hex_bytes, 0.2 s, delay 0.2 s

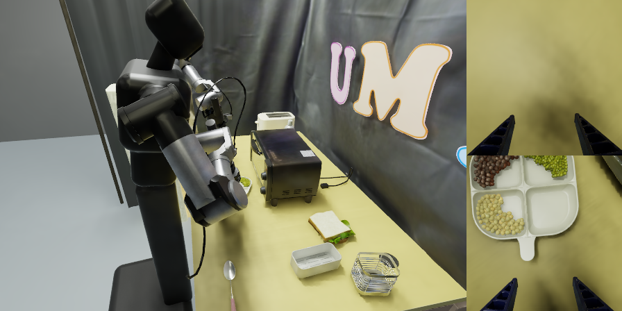R -23 622 825, 17 90 40, 92 0 -38, 54. L -64 611 1201, 21 94 26, 78 0 -63, 59. Camera 728, 0 50 87, 100 1 0

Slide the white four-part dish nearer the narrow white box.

8187D980A80C8007DF77A8008008008008008006B9
